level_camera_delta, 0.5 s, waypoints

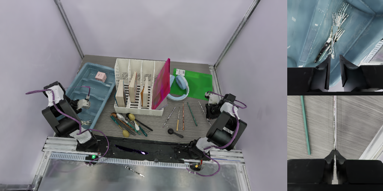R 445 929 397, -12 92 38, 97 2 25, 4. L -421 876 372, 26 96 -11, 21 -17 -96, 20. Camera 978, 1 86 51, 100 -2 0

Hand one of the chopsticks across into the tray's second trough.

R377448434497488502496 L574430526531516490499
